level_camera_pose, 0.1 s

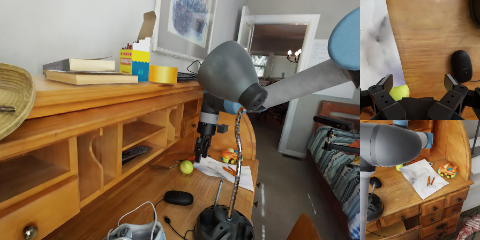R 122 357 745, -7 99 -13, -42 -15 -89, 85. Camera 645, 2 26 97, 100 -10 0
R530589436493599487458485411085

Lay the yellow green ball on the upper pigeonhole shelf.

R523588447485598513485511402085
